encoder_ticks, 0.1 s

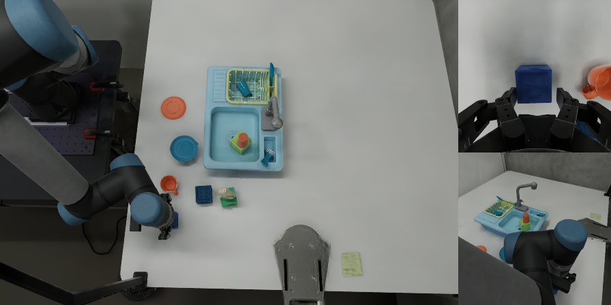R joints -238 -55 116 -151 -90 121, 396 -374 73, -1 1 -100, -3 100 1, 56. Camera 594 -456 1095, -1 29 -96, 100 2 0
-655,1425,3373,330,1025,3421,56

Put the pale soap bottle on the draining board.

-615,1369,3343,409,1022,3513,56
